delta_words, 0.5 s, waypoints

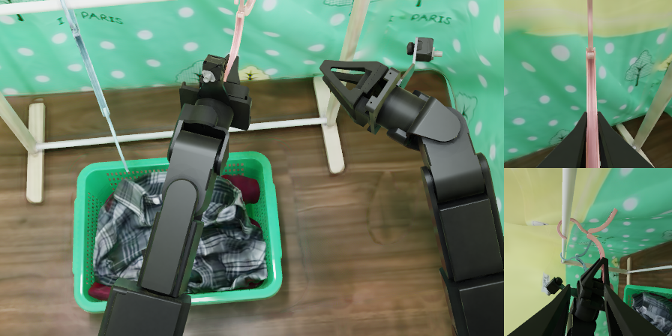R 108 742 457, -80 8 59, 21 97 15, 35. L -31 802 512, 25 15 96, 97 0 -26, 10. Camera 1156, 0 92 39, 100 0 0

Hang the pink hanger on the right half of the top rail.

R right 0 tipaway 0 open 1 L left 2 up 1 near 2 tipaway 1 open 26
